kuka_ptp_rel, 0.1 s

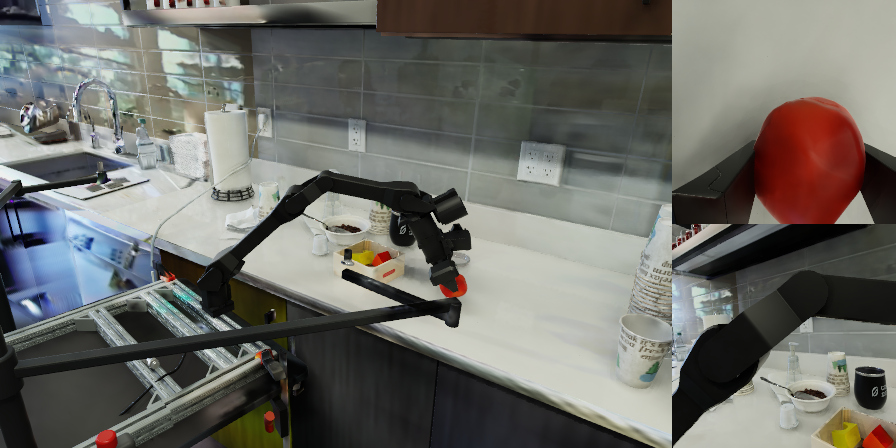R joints -49 136 126 -50 0 0, 384 -437 57, 33 -37 -87, -75 -66 0, 44. Camera -508 -985 616, 63 68 -38, 73 -68 0

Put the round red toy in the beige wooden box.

PTP_REL {A1 -0.02, A2 -0.19, A3 0.37, A4 -0.62, A5 -0.01, A6 -0.02}
GRIP(39.7)
